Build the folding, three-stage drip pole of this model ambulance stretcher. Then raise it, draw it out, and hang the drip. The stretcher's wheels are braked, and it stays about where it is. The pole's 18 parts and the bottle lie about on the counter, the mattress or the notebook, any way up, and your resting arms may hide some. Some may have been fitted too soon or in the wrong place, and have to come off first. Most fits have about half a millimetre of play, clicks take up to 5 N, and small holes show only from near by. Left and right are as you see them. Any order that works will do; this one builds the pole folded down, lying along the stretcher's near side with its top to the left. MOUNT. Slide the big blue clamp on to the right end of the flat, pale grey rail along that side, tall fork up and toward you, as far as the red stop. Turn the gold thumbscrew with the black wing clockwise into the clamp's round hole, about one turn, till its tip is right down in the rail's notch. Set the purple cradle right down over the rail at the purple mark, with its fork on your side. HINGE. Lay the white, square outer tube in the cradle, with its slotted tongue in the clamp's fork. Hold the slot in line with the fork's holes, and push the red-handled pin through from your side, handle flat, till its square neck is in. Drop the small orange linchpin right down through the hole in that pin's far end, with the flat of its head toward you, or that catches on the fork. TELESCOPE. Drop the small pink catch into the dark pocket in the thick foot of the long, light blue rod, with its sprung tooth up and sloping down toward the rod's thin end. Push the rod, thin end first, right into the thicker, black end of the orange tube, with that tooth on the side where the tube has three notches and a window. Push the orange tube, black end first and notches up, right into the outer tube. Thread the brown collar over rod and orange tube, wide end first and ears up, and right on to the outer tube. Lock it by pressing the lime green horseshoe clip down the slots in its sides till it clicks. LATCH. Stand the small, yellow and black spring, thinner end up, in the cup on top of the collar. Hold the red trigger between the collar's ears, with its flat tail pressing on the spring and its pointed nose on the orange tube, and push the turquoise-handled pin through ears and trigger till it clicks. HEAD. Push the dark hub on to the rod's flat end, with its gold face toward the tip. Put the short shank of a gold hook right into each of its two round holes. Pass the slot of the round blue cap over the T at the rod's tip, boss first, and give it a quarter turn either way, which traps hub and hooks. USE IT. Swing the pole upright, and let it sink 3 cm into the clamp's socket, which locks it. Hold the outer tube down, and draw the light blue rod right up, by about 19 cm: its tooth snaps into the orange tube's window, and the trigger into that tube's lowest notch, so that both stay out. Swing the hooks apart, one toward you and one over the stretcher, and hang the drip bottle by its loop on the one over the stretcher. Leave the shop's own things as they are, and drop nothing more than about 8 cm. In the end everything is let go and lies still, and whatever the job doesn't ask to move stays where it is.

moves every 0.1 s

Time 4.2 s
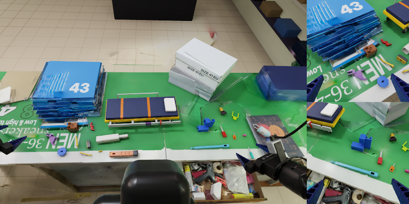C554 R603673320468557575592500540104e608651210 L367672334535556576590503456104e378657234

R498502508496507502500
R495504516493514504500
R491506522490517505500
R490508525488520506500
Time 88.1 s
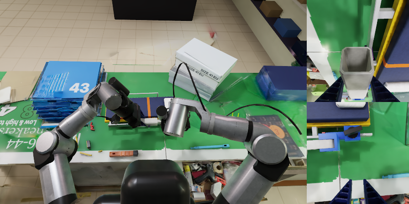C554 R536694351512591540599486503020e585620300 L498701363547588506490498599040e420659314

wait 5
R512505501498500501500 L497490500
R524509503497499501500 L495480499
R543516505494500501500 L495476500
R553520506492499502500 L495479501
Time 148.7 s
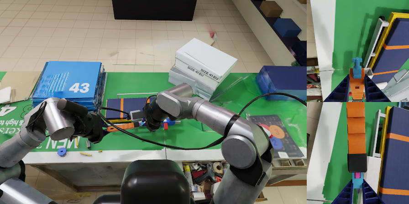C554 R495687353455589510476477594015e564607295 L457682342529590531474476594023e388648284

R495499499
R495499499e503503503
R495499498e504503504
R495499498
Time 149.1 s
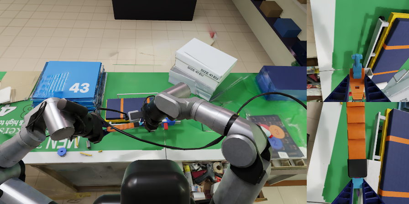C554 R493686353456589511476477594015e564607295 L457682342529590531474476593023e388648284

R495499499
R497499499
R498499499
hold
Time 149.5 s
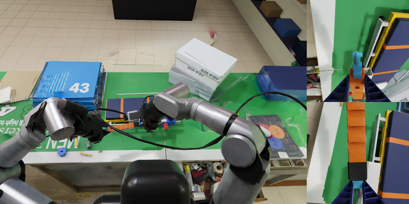C554 R492686352455589511476477594015e564607296 L457682342529590531474476593023e388648284

hold
R499500500500500501514
R500500500500500501508
R500500500500500500505
hold
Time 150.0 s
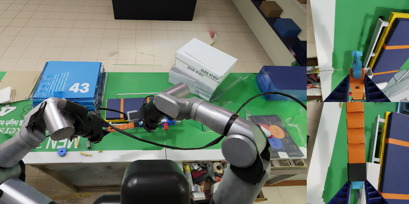C554 R492686352455589511476476594022e564607295 L457682342529590531474476593023e387648284

hold
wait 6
R505490499 L485501500501498502490
R510481498 L471503500503496505490
R510477500502500501500 L452505498506493508490
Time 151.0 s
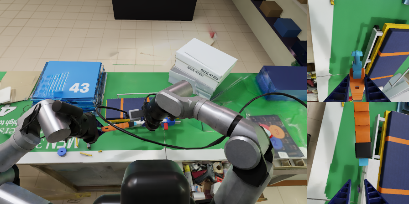C554 R494683352455589510476477594022e565607294 L451683342525591534471474592023e385647280

R508480500 L441506496507493510490
R503485511506498502500 L443505493506493510490
R497488523510496503500 L451504491504494509490
R490496533512496504500 L463504489502496506490
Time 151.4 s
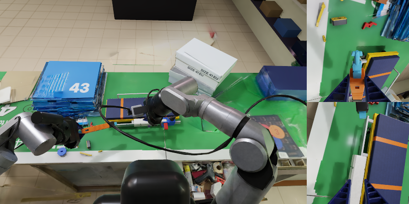C554 R494676358452586518473466590022e567606293 L428684340509589545468460586023e382635256

R484501540512496504500 L472505489499498503490e512474465
R484506536511496503500 L493507495495503498490
R485505530510496503500 L510508502492506494490
R489504521508497503500e501511512 L525514514489510488490
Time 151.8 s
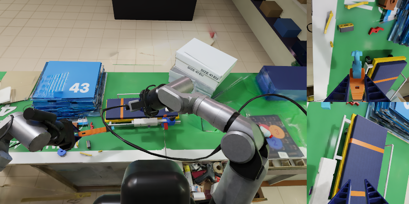C554 R489678372447580528470451582022e565610299 L427687339516592536472469591023e383635257

R492503515506498502500e504509509 L531518525488512485490
R496500506503499502500 L529522533488512484490
R498500501 L526521537488512485490
L518520533490509488490
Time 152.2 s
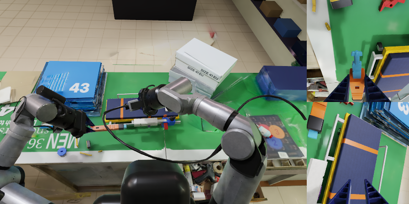C554 R487678374445578531470448580022e566612301 L437696349537591517484488598023e385656282

L514517530492506490490
L511510519495503494490
L514505510498501497490
L508501504
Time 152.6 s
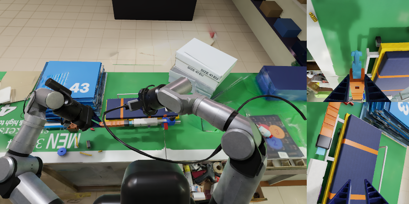C554 R487678374445578531470448580022e566612301 L443700358547588508489497599023e392661294

L503501501
hold
hold
L503500501
L507501501
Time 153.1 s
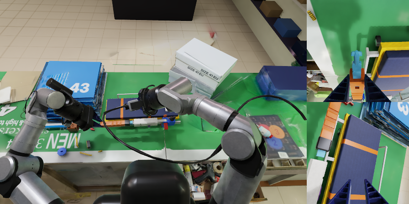C554 R487678374445578531470447580022e566612301 L444700358547588508489497599023e392662294

L508501501
L505500500
L504500500
L506500500e500492500
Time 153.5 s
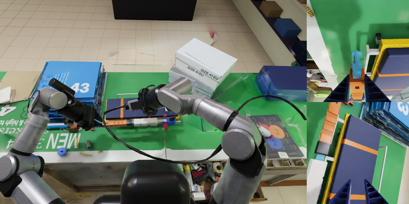C554 R487678374445578531470447580022e566612301 L446701359547588508489497599023e393662295

L507500501e501491500
L505500501
L503501500
hold
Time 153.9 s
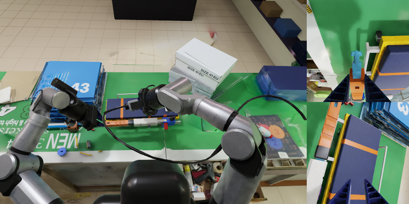C554 R487678374445578531470447580022e566612301 L448701359547588508489496599023e393660295

hold
hold
L501500499
L502500498
L501500498
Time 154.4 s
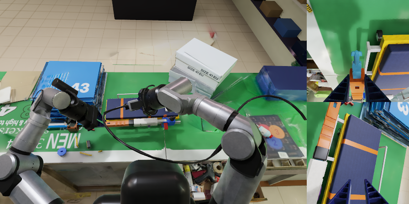C554 R487678374445578531470447580022e566612301 L449701359547588508489496599023e393660295

hold
L502500500
L505500500
L505500500
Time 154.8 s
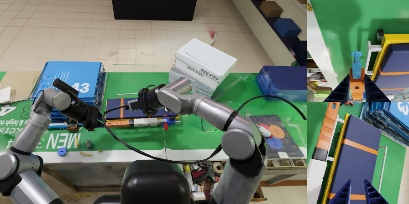C554 R487678374445578531470447580022e566612301 L450701358547588508489497599023e393660295

L504499500
L504499500
L504500500
L505500500e501494500
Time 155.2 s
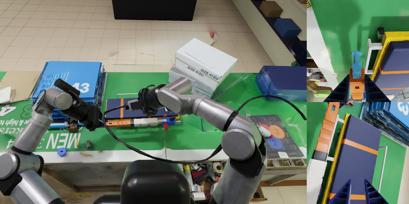C554 R487678374445578531470447580022e566612301 L451701359547588508489497599023e394660295

L503500500e500494500
hold
hold
hold
L509499501
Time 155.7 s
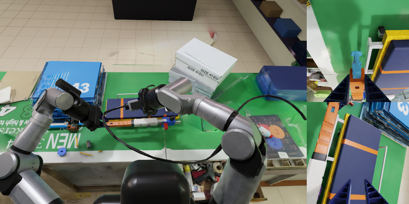C554 R487678374445578531470447580022e566612301 L452701359547588508489497599023e394659295

L519499502
L526499502
L526499502
L527499502
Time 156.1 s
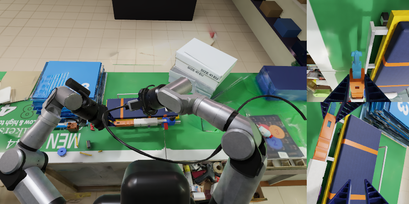C554 R487678374445578531470447580022e566612301 L462701360547588508489497599023e397659299

L527500502
L527500502501500501490
L526499502
L522499502
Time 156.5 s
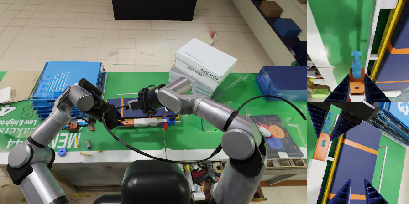C554 R487678374445578531470447580022e566612301 L471701360546588509489496599023e402659303

L518499502
L513500501
L510500501
L506500501
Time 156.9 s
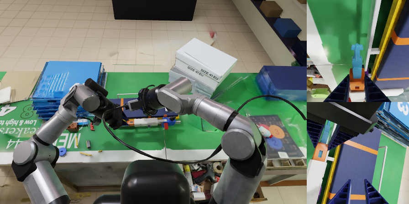C554 R487678374445578531470447580022e566612301 L477701361546588509489496599023e405659305

L503500500
hold
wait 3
L501500500500500500514
L501500500500500500508
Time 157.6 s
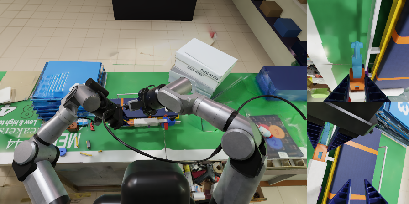C554 R487678374445578531470447580022e566612301 L478701361546588509489496599027e405659305

L500499500500500500506
hold
hold
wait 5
L494490499
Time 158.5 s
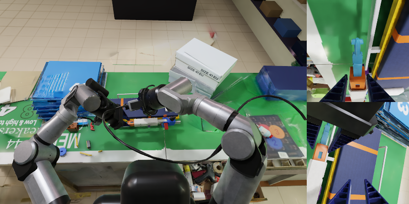C554 R487678374445578531470447580022e566612301 L477700361546588508489496599031e405659305

L489479498
L484479501500497500500
L482485502499494501500
L470495503495485503500
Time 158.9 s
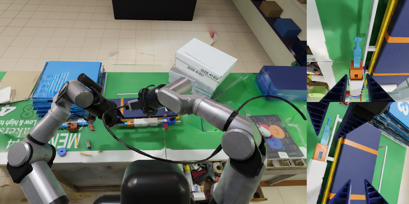C554 R487678374445578531470447580022e566612301 L470693360544589510482498598031e402655303

L461500505493478505500
L450506506492473507506
L446508506491470507506
L444511506490470507513
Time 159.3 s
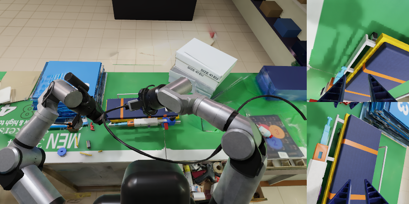C554 R487678374445578531470447580022e566612301 L450695363531594513444507583038e397652298

L444513507490469507510
L443515507490469508514
L444516506490469508510
L444519506490469507514
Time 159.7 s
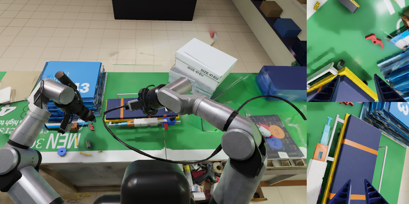C554 R487678374445578531470447580022e566612301 L426702365515598510413508548055e397651297

L444520506490469507510
L449521505491472506508
L454520505492474506500
L461518504493478505500
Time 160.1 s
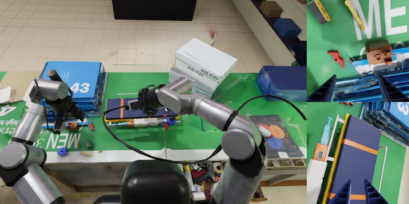C554 R487678374445578531470447580022e566612301 L406710367504600501401503510065e400652301

L469515503494482504500
L477511502496487503500
L483509501497490502500e511497507
L491504500499495501500e506496503
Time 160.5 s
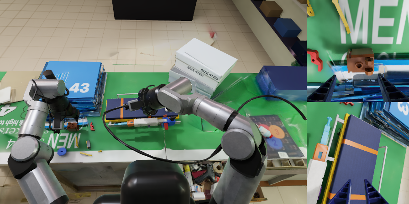C554 R487678374445578531470447580022e566612301 L399714368501600496400501494065e405652305

L495501501
hold
hold
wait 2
L499508500
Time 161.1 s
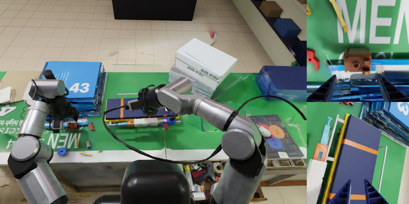C554 R487678374445578531470447580022e566612301 L397715368500600496400500492065e405652305

L499515500
L499516498499500500500
L500512499
L501506500
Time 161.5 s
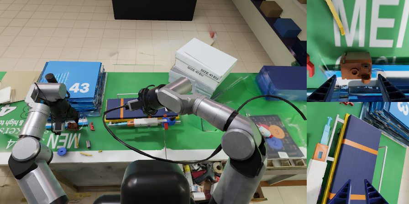C554 R487678374445578531470447580022e566612301 L397720368500600495400499492065e404654304

L501506499
L500506499
L499507499e501499501
L500506500
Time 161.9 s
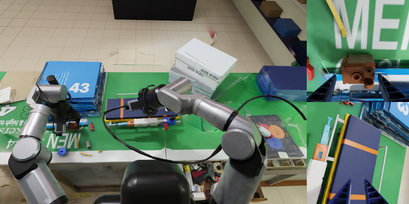C554 R487678374445578531470447580022e566612301 L397722368500600495400500492065e404655304

L498505499
L500505499
L499505499
L499503499499500500460
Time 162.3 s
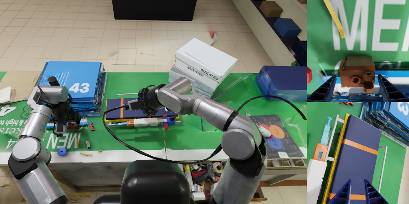C554 R487678374445578531470447580022e566612301 L397724368500600495400500492065e403655304

L500501500499500500460
L500500499499500500460
L500500499500500500460
L499500499500500500460
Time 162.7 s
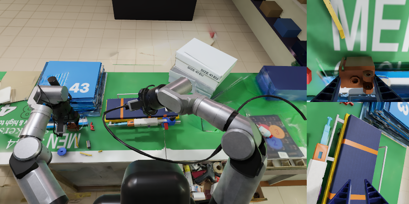C554 R487678374445578531470447580022e566612301 L397724368500600495400500493050e404655304

L499500500500500500460
hold
hold
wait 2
R505500491503495499500 L501489499
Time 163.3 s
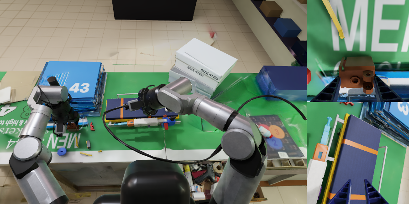C554 R487678374445578531469447579022e568612300 L397724368500600495400500492050e404655304

R510499481506490498500 L502478499
R516499465511482498514 L509477495500500498490
R520499454515477497514 L516482490499500496490
R521500452514477497522 L530481481497500494490
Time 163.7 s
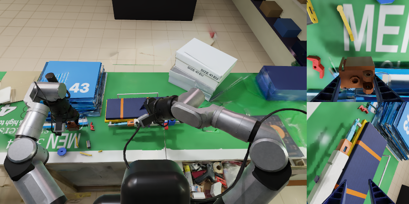C554 R494678363441575530452437561035e581611293 L400717365503600493400502492050e403652303

R519501454513478497515 L542478476497500492490
R517500463511482498512 L550476473496501490490
R513499468509484498505 L553475472496501489490
R509500477507489498500 L555474475496501488490
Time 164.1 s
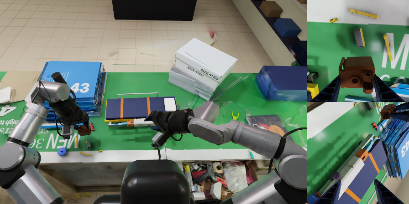C554 R502677346436572525435431533052e597616284 L423706353520597487402518489050e398648298

R507500483505492499500 L556474477496500488490e499487495
R503500491502495499500 L558476481495500488490e503488499
R501500497 L557477483495500489490
L560479487495500488490
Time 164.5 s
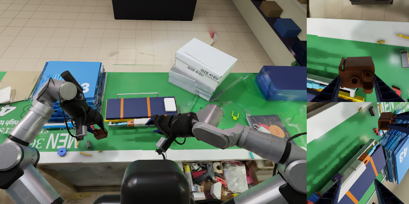C554 R503677343435572523433431527053e601618282 L447696345537591480407535486050e400645298

L562478491496500487490
L563480496495500486490
L564480499495500486490
L561483505495499487490
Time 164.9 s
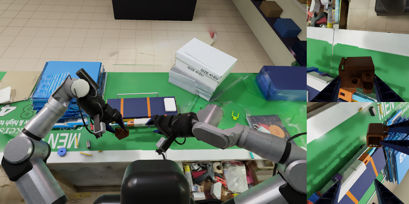C554 R503678343435572523433431527053e601618282 L473688344554580473416551482050e406646304

L558484509496499487490
L548488511496499489490
L540490511496499491490
L529492510498499493490
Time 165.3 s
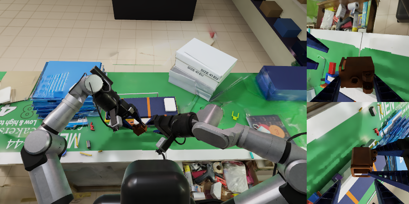C554 R503678343435572523433431527053e601618282 L492684347565570469424561478050e416648311

L521494508499499495490
L510496504
L504498501
L501498501
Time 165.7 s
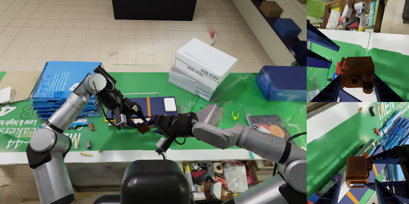C554 R503678343435572523433431527053e601618282 L496683349567568469426563477050e419649312

hold
hold
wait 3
R498502501
R496505502
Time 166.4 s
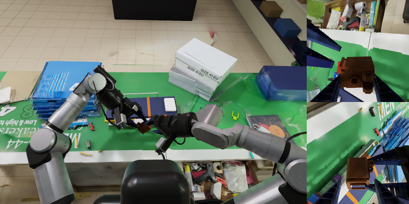C554 R502678343435572523433431527053e600618283 L496683349567568469426563478050e419649312

R495506502
R496506502
R497506502
R498506501
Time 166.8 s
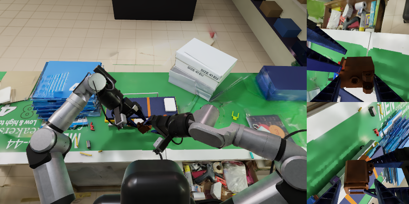C554 R500680344435572523433431527053e598617284 L496683349567568469426563478050e419649312

R498506501
R498506501
R499504501
R499504501
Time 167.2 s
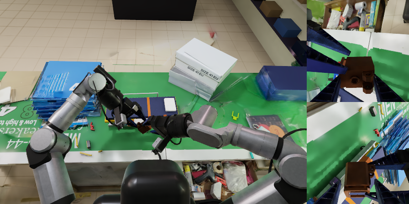C554 R500681344435572523433431527053e598617285 L496683349567568469426563478050e419649312

R498504501
R498505501
R498505501
R498505501
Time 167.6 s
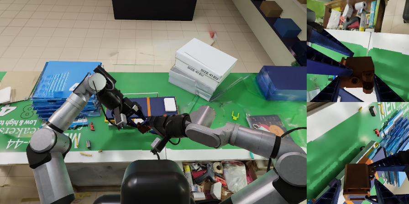C554 R498682345435572523433431527053e596616286 L496683349567568469426563478050e419649312

R498505501
R498505501
R498505501
R499504501
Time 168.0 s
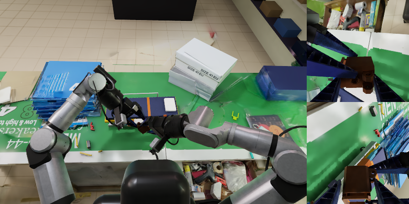C554 R497683345435572523433431527053e595616287 L496683349567568469426563478050e419649312

R500502500500500500460
R501501500500500500460
R500501500500500500461
R500500500500500501462
